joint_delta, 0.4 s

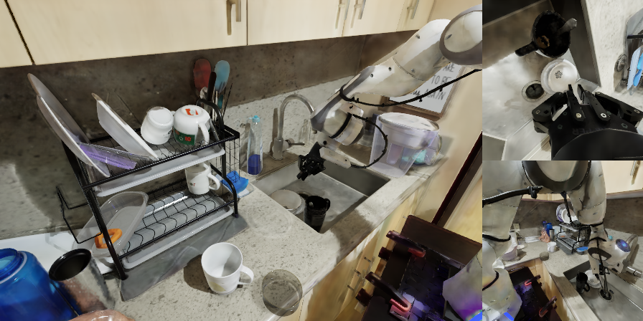R joints -41 32 18 -120 42 154 -23, 579 -188 207, 33 33 -88, 57 67 47, 19. Camera 223 600 790, 57 -64 -52, -75 -66 -2

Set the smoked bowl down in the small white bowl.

R605337470368403481671504
